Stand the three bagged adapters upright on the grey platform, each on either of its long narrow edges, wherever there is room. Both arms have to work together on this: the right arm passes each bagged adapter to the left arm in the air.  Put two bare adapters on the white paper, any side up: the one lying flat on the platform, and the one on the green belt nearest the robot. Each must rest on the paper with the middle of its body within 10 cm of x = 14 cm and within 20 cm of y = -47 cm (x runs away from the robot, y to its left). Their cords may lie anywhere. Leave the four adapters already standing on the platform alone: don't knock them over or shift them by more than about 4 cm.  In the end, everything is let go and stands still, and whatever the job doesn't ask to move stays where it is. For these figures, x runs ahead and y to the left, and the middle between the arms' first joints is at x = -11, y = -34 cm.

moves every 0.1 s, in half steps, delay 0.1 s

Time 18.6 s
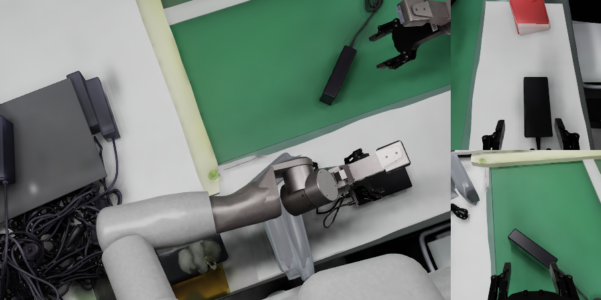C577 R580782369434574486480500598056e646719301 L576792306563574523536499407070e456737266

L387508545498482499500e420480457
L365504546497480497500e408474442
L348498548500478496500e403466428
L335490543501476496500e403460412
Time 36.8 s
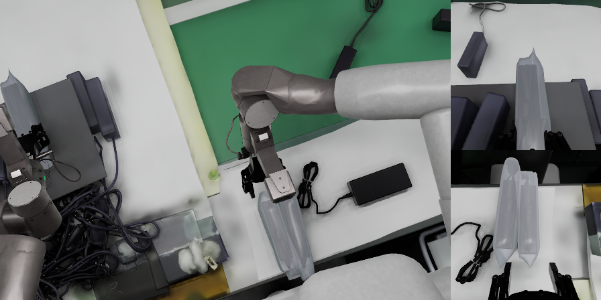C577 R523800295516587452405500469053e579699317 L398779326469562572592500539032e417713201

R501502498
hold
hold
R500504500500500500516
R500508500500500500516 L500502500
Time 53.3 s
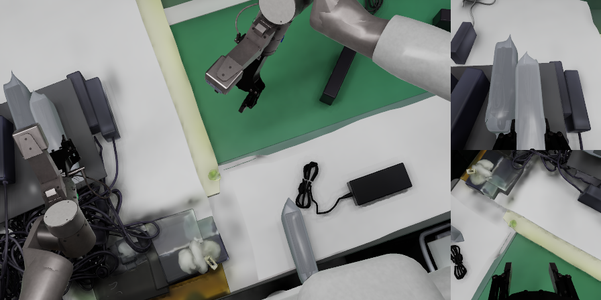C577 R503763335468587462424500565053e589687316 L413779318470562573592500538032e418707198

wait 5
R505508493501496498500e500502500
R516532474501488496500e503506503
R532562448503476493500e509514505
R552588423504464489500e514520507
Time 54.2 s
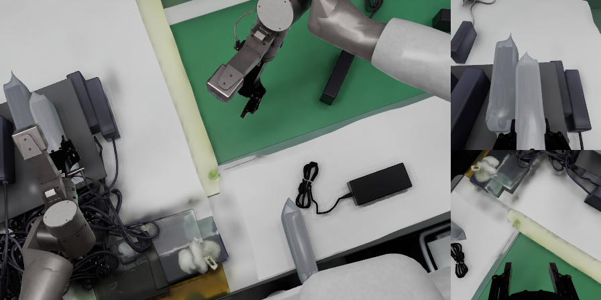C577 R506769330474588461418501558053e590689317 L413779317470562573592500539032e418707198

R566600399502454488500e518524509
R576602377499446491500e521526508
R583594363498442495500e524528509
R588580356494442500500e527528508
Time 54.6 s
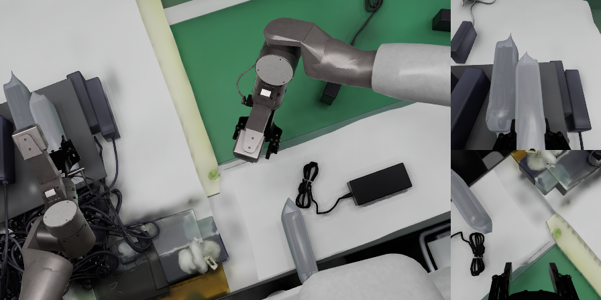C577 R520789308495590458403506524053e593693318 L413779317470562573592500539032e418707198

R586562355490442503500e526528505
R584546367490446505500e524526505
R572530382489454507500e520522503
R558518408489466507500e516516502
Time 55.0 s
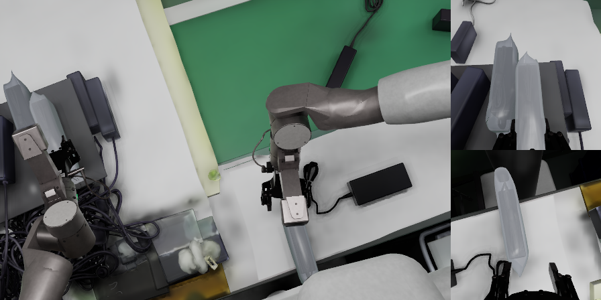C577 R535799281509588454401502485053e597698319 L413779317470562573592500539032e418707198

R536508443492480504500e510510502
R517502478497492501500e504504500
R503500497
hold
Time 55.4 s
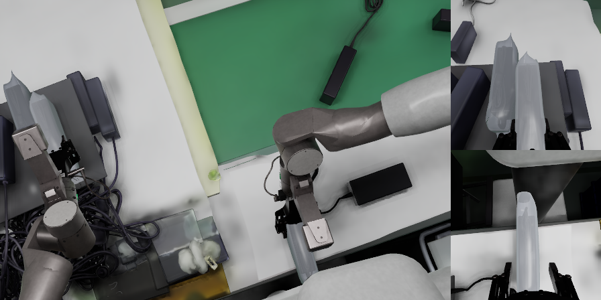C577 R540800274512587452403500476053e599699319 L413779317470562573592500539032e418707198

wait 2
R499504504 L500502500
R500508504
R501510503
R504510501 L502502501
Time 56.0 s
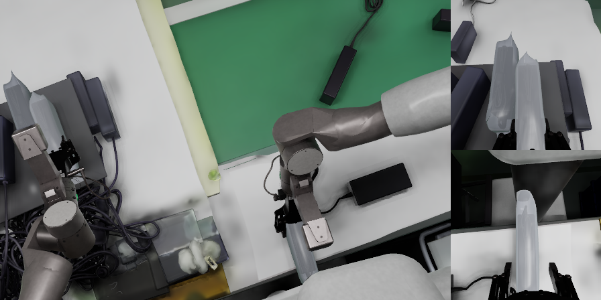C577 R540801275511587452403500476053e599700319 L413779317470562572592500539032e418707198

R503512503 L502504501
R503512503498498499500 L502504501
R501512503e489500500
R501512503e489498500 L499502502
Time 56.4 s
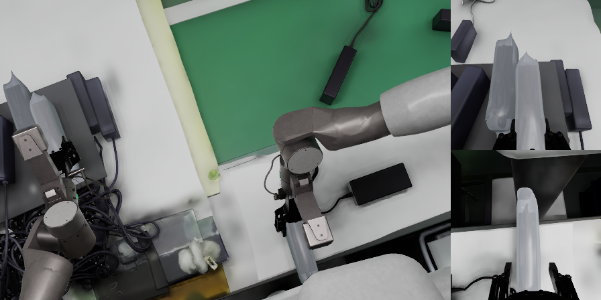C577 R540803275512586451403499476053e598701320 L413780317470562572592500539032e418707198

R503510503
R503510503 L500502500
R502510501500498500500 L502502501
R502510501
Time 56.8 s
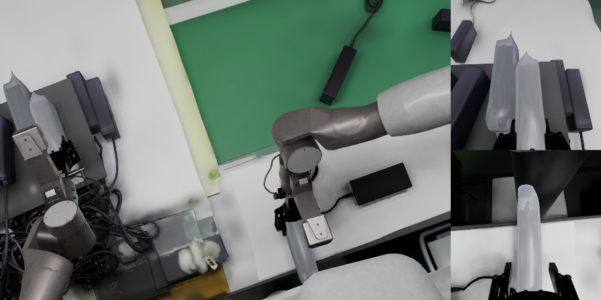C577 R540804276512587451403499475053e597701320 L413780317470562572592500539032e418707198

R502510501 L502502501
R502512501 L500502500
R502512501 L500504500
R503512499
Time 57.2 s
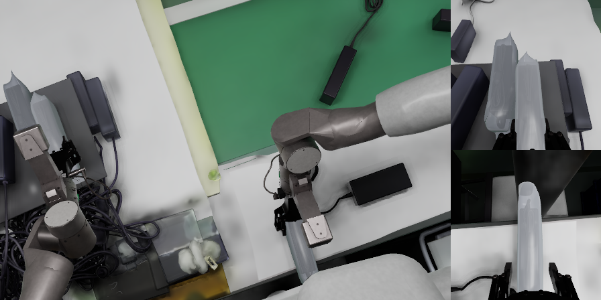C577 R540806276512587452403499475053e597702320 L413780318470562573592500539032e418707198

R501512498 L498504499
R501510498
R503510499
R502512501 L500502500
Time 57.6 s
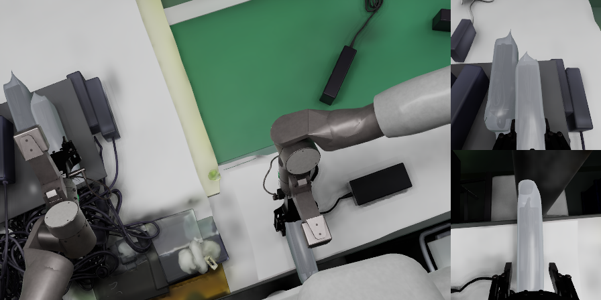C577 R540808276512587452403499475053e596703320 L413781317470562572592500539032e418707198

R502512501
R501512498 L500504500
R501512498e502518501
R503512499e502520501
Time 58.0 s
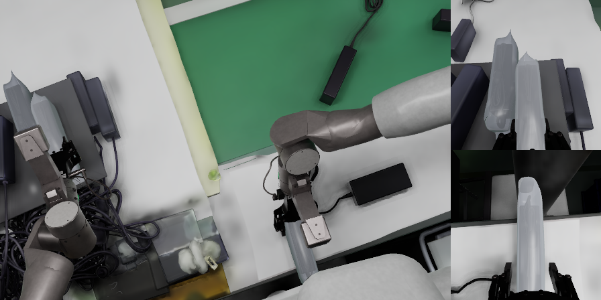C577 R540810276513587452403500474053e596705320 L413781317470562572592500539032e418707199

R500510500 L500502500
R500508500
R500504500 L500504500
L500506500
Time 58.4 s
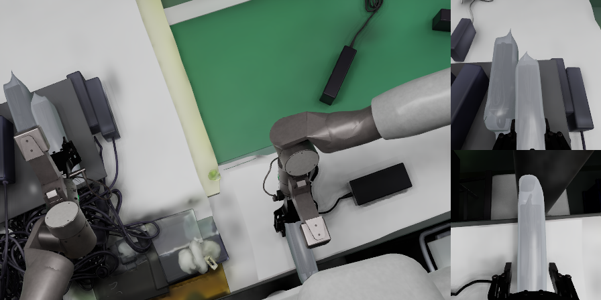C577 R540811276512587451403500475053e596707320 L413782317470562573592500539032e418707199

L500508500
L500508500
L500508500
L500506500
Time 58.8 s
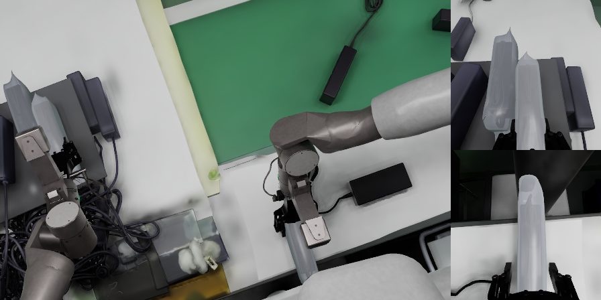C577 R540811276512587451403500475053e596707320 L413783318470562573592500539032e418707199

L500506500
L501510498
L501510498
L500500500500500500490
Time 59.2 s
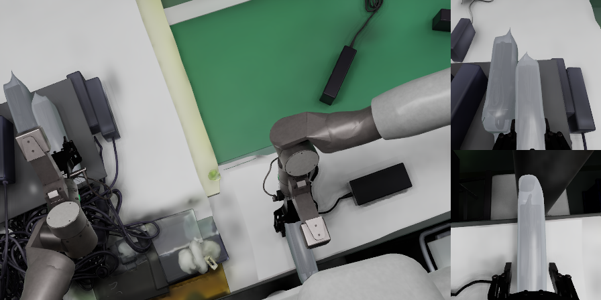C577 R540811276512587451403500475053e596707320 L413783318469561573592500539032e417707200

hold
hold
hold
R500500500500500500460 L500500500500500500517
R500500500500500500460 L500500500500500500517
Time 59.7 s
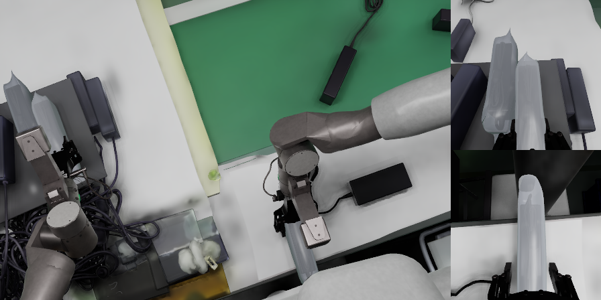C577 R540811276512587451403500475042e596707320 L413783318469561573592500539033e417707200

R500500500500500500460 L500502500500500500515
R500500500500500500469
R500500500500500500469
R500500500500500500469
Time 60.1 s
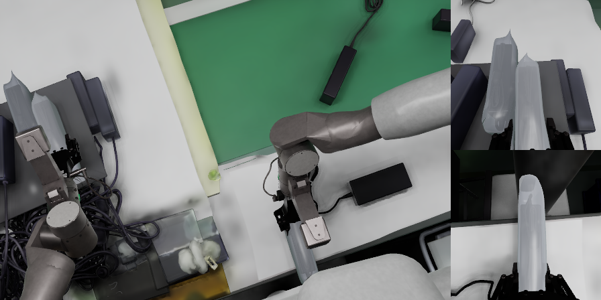C577 R540811276512587451403500475032e597706320 L413783318469561573592500539047e417707200

hold
R500478500 L501488498
R500456500 L500476500
R497426501 L499456502
R496410500 L500446500
R495404502 L499440502
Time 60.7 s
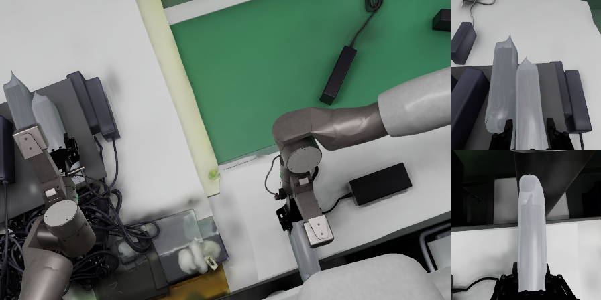C577 R541800275513586451403500475032e599699319 L413777318470561573592500538047e418707197

R495404502e512420485 L499440502
R496440505e502442488 L497462501
R500478506 L499484502
L501498498
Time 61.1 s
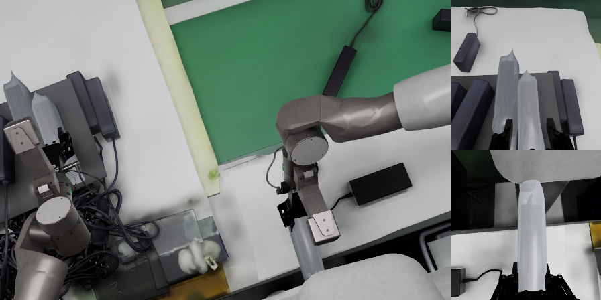C577 R540788276512587452403500475032e601690318 L413769318469561573592500538047e418707195

hold
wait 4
R492500505500504500490e497502501
R472504524501514498490e491504501
R445508550503528499490e482510502
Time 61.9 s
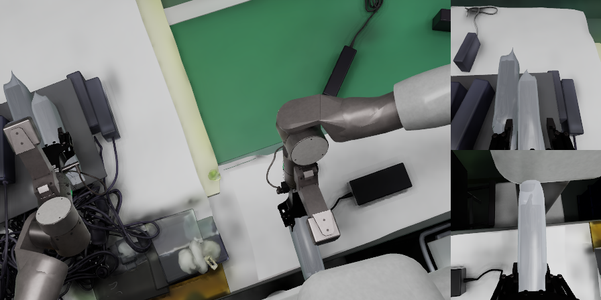C577 R537788279510587451402501481032e599690318 L413769318469561573592500539047e418707195

R423510576503542499490e475514504
R407510595503552499490e471518504
R400508614504558500490e466522504
R398506624503560499490e463524503
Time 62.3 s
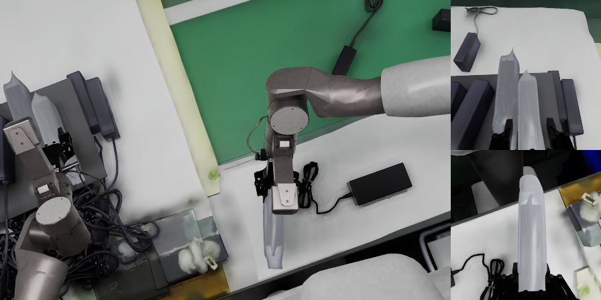C577 R521789295495587452401502513032e595693318 L413769318469561573592500539047e418707195

R403500628502560501490e461526501
R413496623501558503490e466524500
R427492616500554504490e470522500
R441492600499546504490e473520498
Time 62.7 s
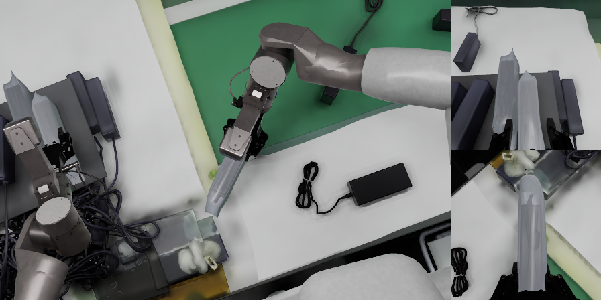C577 R504789319476587458414501551032e588697318 L413769318469561573592500539047e418707195

R456492578499534502490e477518498
R474494546499520502490e485512499
R487496517499508502490e494504500
R496500505
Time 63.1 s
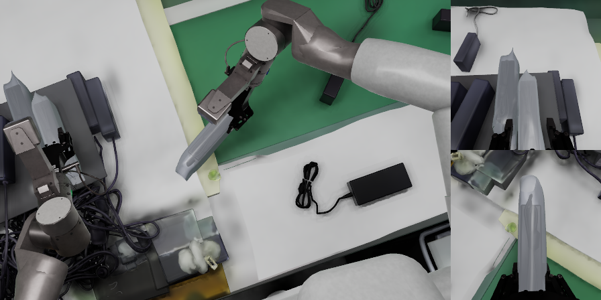C577 R498787330468587462423500564032e585700318 L413769318469561573592500539047e418707195

hold
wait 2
L511500506500504500500e499500504
L542498524502518501500e498496512
L589498546506538502500e497492526
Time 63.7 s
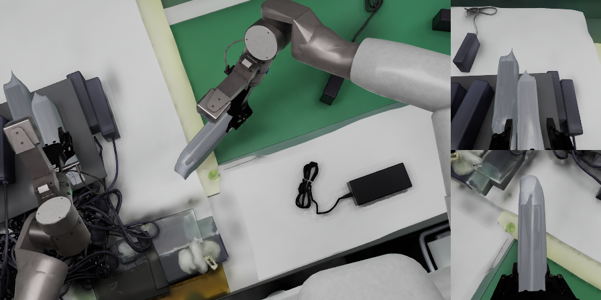C577 R498787330468587462424500565032e585700318 L416769320473560575594500534047e418706196

L631498555506554502500e495490537
L665502551504564501500e496488545
L688510534501570503500e496488552
L700518508499576502500e499488555
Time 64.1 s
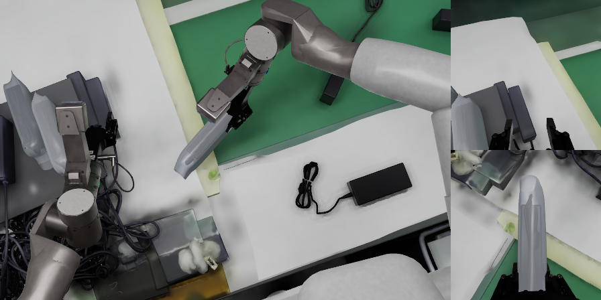C577 R498787330468587462424500565032e585700318 L452769330512557581599501485047e417704205

L694526483496576500500e499488553
L672528464493570502500e503488550
L645526454494560504500e503490544
L609524455495546502500e504494536
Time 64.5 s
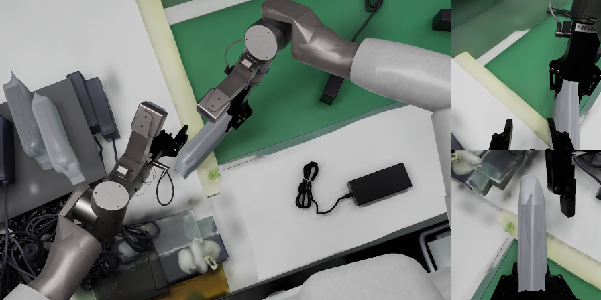C577 R498787330468587462424500565032e585700318 L484773323546560565582501442047e417702213

L566518467496528500500e502496522
L527510485497512501500e500498511
L508504495
hold
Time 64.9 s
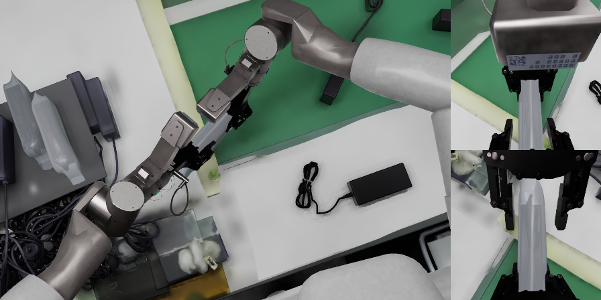C577 R498787330468587462424500565032e585699318 L490775320551561561577500436047e418701216

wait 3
R500476500
R500452500
R499436502
R499434504
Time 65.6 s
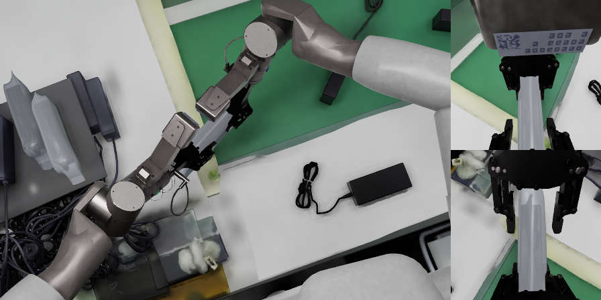C577 R498781330468587462424501565032e585697318 L490775320551561560576500435047e418701216

R499458502
R499482504
R502498501
hold
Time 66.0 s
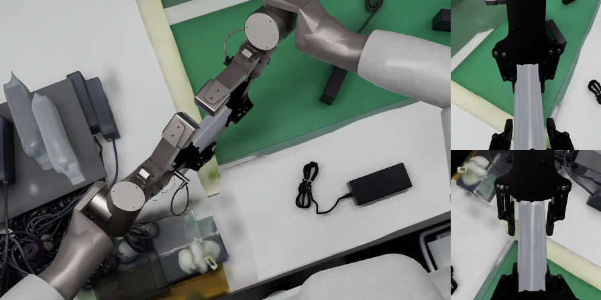C577 R498776330468587462424500565032e586694317 L490775320551561560576500435047e418701216

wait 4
L500500500500500500460
L500500500500500500460
L500500500500500500464
L500500500500500500469
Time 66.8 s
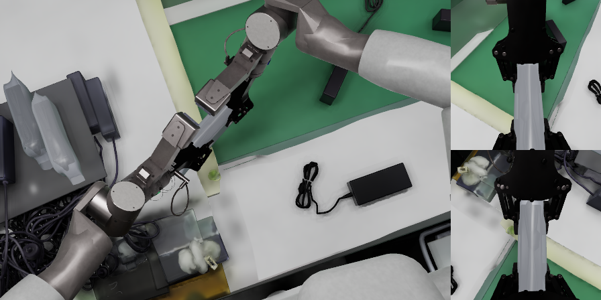C577 R498776330468587462424500565032e587694318 L490775320551561560576500435032e418701216

L500500500500500500469
L500500500500500500469
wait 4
R502498501500500500523
R502498501500500500523
R499500502500500500520
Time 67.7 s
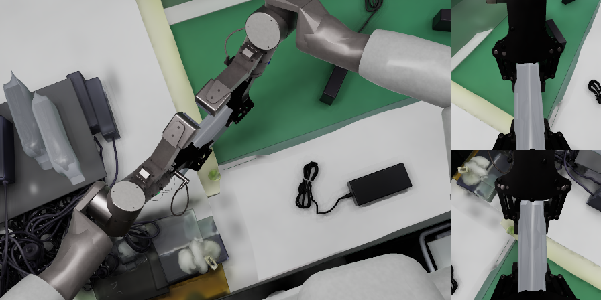C577 R498775330468587462424500565049e587694318 L490776320551562560576500435032e418701216

R500504500500500500505 L500494504
R501504498 L500494504
R501504498 L499496504
L499496502
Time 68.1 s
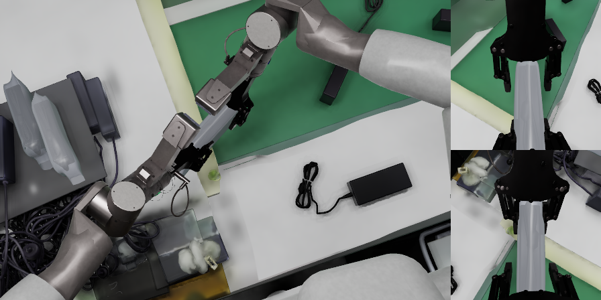C577 R498775330467586462424500564053e587693317 L490775320551562560576500435032e418701216

R507476509
R513450516
R514434525
R514432525
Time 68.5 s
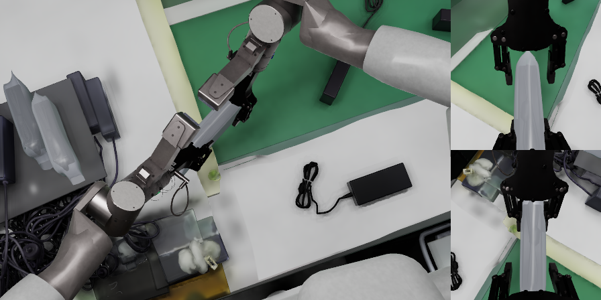C577 R500768332468587461423501564053e588691317 L490775320551562560576500435032e418701216

R507458515e503472493
R501482509e498482495
hold
hold
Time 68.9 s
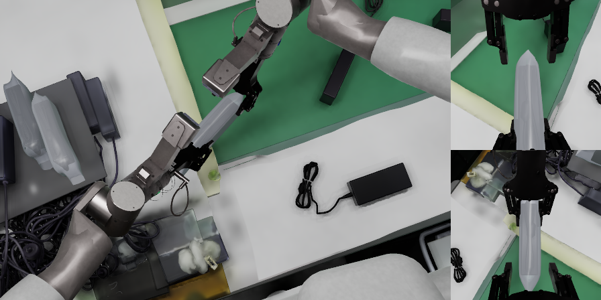C577 R501763334467586462424500565053e589687316 L490775320551562560576500435032e418701216

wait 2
L494500504500496500490e501500498
L483496511503488499490e498504493
L463494518504476495490e497508484
L443494521505466493490e496512475
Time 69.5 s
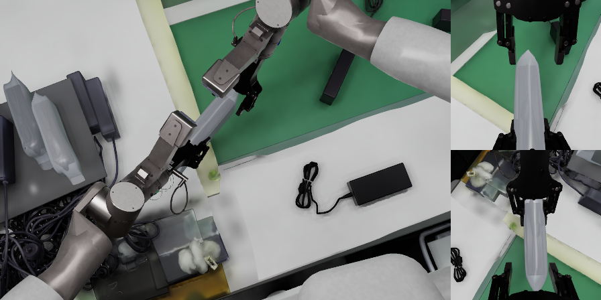C577 R501763334468587462424500565053e589687316 L486774323546560566582501442032e418702214

L423496523506458496490e497514469
L406498516506450496490e498516465
L392504502502444494490e498516459
L381510487500442496490e499516457
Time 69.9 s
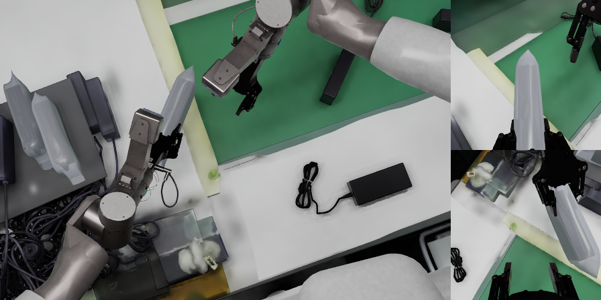C577 R501763334467587462424500565053e589687316 L467773326522556580597499474032e417705208

L376514473497440497490e502514456
L377520458494442498490e503514458
L388522445494446500490e504512461
L401524439491450501490e504510465
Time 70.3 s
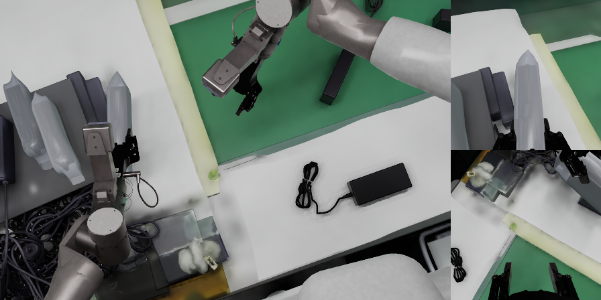C577 R501763334468587462424500565053e589687316 L441776319487558581599499517032e418707200

L422522441491460501490e504508472
L445518452494470500490e504504478
L469512469496482499490e503502486
L490508486496494499490e500500494
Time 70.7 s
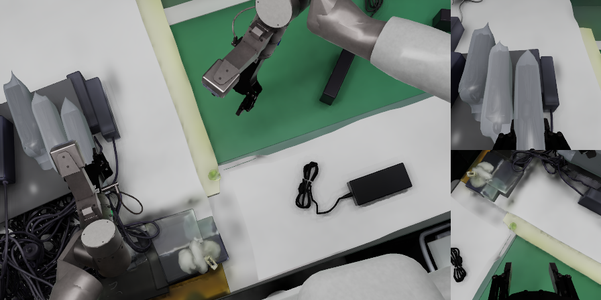C577 R501763334468587462424500565053e589687316 L429779310470561573592499539032e418709195

L498504495
hold
L501504498
L501504498
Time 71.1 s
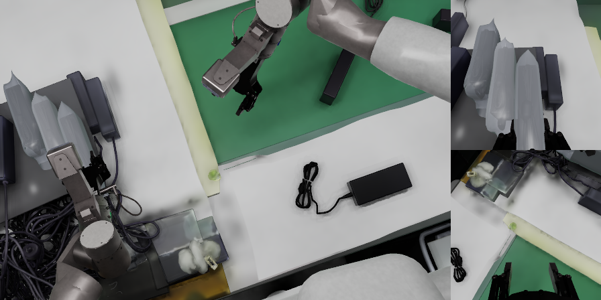C577 R501763334468587462424500565053e589687316 L429779309469562573592499539032e418709194

L501504498
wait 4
R510510512504500500500e504502501
R539536549513498499500e515512506
R585572592521494495500e532528512
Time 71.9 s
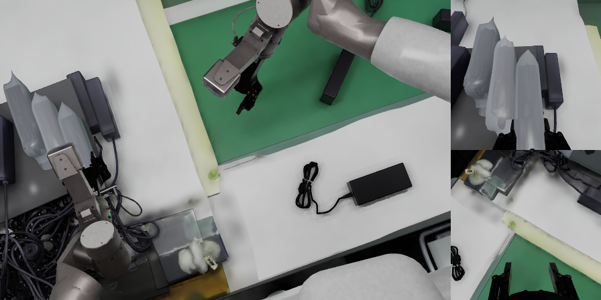C577 R504766338468588466422497563053e591689317 L429779309470562572592500539032e418709194

R630604621526492493500e548542516
R665624624528488489500e559548514
R695630607523484483500e564550511
R707624580517482478500e564550507
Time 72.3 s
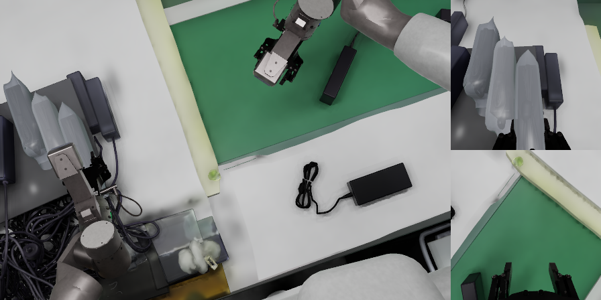C577 R534788362478596481415491552053e600696319 L429779309470562572592500539032e418709195

R697608550510482478500e557544502
R664584525503486482500e548534499
R606552508500492487500e530522499
R546522502500498494500e513510499
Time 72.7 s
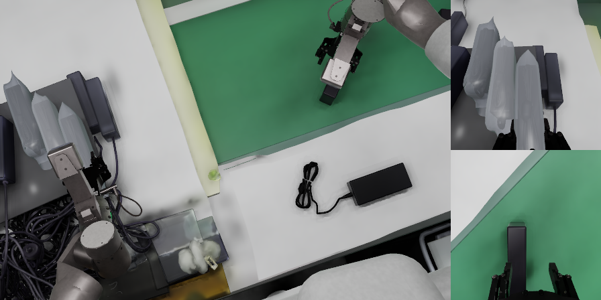C577 R566804369492599485409499542053e608702319 L429779309470562572592500539032e418709195

R510506497
hold
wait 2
R501504498
R501508498 L500502500
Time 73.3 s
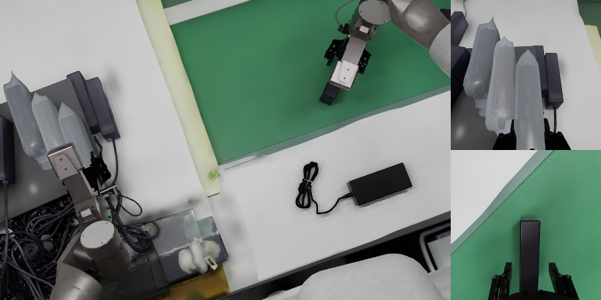C577 R567805369493599484409500542053e609703319 L429779309470562572592500539032e418709195

R502510501
R501510503e511524500
R497510501e511524500 L500502500
R496512499
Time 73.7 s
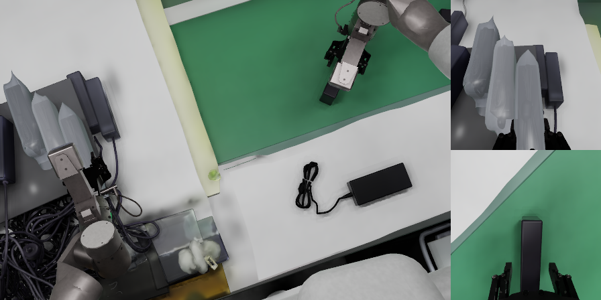C577 R567807369493599485409500542053e610705319 L429780309469562572592500539032e418709195

R503510499
R502510501 L500502500
R500510500
R500510500 L500504500
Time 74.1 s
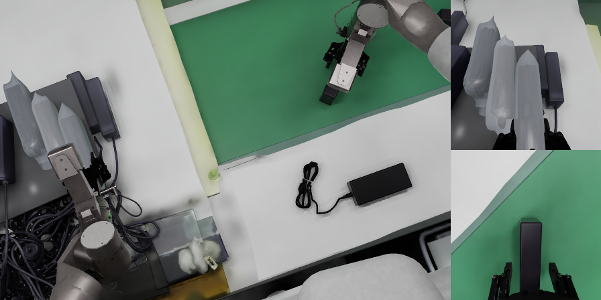C577 R567809368493599484409500542053e610708319 L429780309469562572592500539032e418709195

R499510502
R499510502 L500504500
R500508500
R498508499
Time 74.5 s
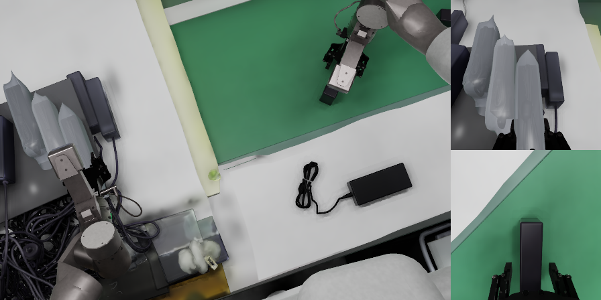C577 R567811369493599484409500542053e610709319 L429780309469562572592500539032e418709195

R498508499
R500510500 L502502501
R500510500 L500504500
R500512500
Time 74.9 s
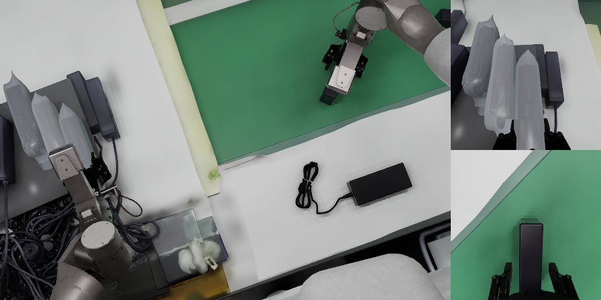C577 R567812369493599484409500542053e609710319 L429781309470562573592500539032e418709195

R500512500
R500510500 L500502500
R500510500e503514499
R500510500e503514499 L500504500
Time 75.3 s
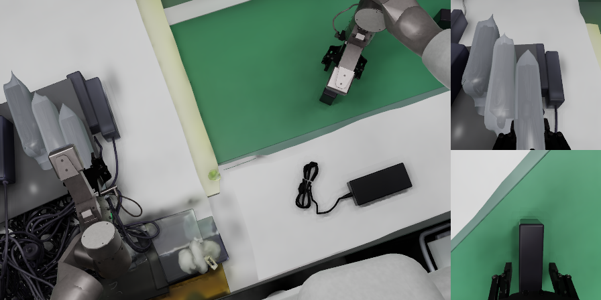C577 R567814369493599485409500542053e608711319 L429781309469562572592500539032e418709195

R499512497
R502510501
R502510501 L502502501
R499508502
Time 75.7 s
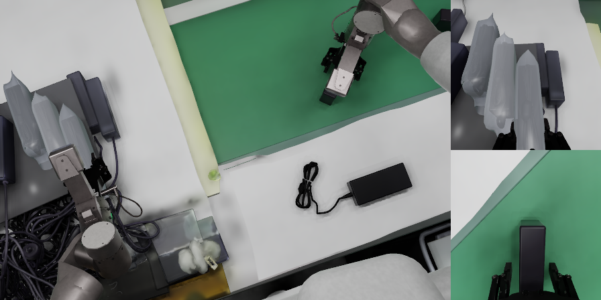C577 R567816369493599484409500542053e608713319 L429781309470562573592500539032e418709195

R498504499 L500504500
L498506499
L500508500
L500508500
